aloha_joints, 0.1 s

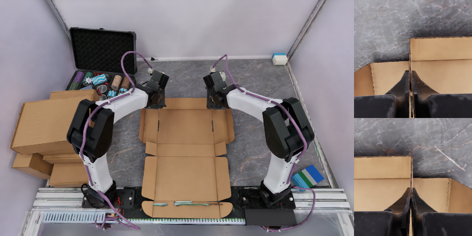R joints 28 109 74 -22 16 24, 405 -126 61, 58 0 -82, -2 -100 -1, 1. L joints -28 109 75 -24 -16 -23, 407 126 65, 57 0 -82, -1 -100 -1, 1. Camera -110 12 852, 49 3 -87, 1 -100 -3
[-0.495, 1.911, 1.311, -0.414, -0.285, -0.395, 0.01, 0.480, 1.908, 1.284, -0.386, 0.283, 0.424, 0.01]

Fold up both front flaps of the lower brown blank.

[-0.519, 1.850, 1.130, 0.023, -0.408, -0.337, 0.00, 0.512, 1.824, 1.090, 0.048, 0.427, 0.352, 0.00]
